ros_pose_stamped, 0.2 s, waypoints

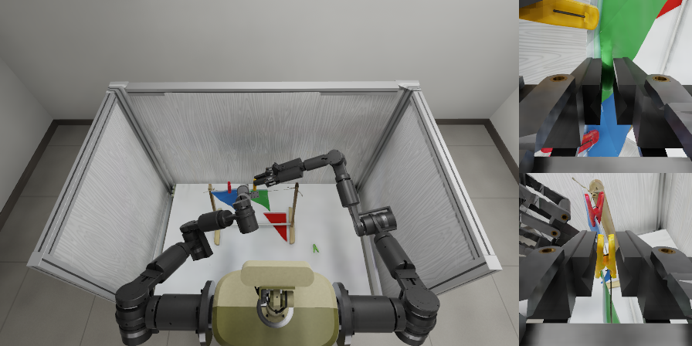R 543 56 495, -3 89 -45, 97 -9 -24, 15. L 506 107 446, 58 2 -81, -80 -14 -58, 8. Camera -124 26 1543, 56 2 -83, 1 -100 -1
right_pose: {position: {x: 0.5427, y: 0.0562, z: 0.4945}, orientation: {x: -0.670, y: -0.526, z: -0.309, w: 0.422}}
right_gripper: {position: 0.0153}
left_pose: {position: {x: 0.5057, y: 0.1069, z: 0.4458}, orientation: {x: -0.720, y: 0.623, z: -0.224, w: 0.207}}
left_gripper: {position: 0.0083}

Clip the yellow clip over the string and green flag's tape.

right_pose: {position: {x: 0.5426, y: 0.0562, z: 0.4917}, orientation: {x: -0.676, y: -0.521, z: -0.309, w: 0.420}}
right_gripper: {position: 0.0142}
left_pose: {position: {x: 0.5057, y: 0.1068, z: 0.4461}, orientation: {x: -0.720, y: 0.623, z: -0.225, w: 0.208}}
left_gripper: {position: 0.0000}
